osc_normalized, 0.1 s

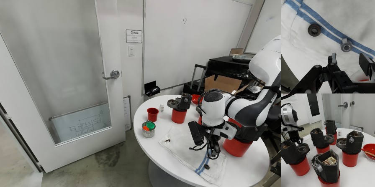R 424 163 55, -17 -16 -97, 72 -70 -1, 40. Camera 333 716 607, 71 -53 -46, -59 -81 2

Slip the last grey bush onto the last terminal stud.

[0.008, -0.002, -0.028, 0.000, 0.000, 0.000, 0.04]
